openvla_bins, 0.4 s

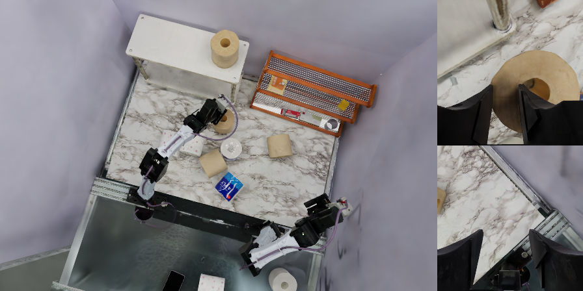R 415 256 1196, 58 -23 78, 53 84 -15, 67. L 1 -164 1465, 52 -40 75, 71 70 -12, 34. Camera 1522, 0 -18 -98

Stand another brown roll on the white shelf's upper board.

128 128 128 128 128 128 192 128 128 128 128 128 127 0
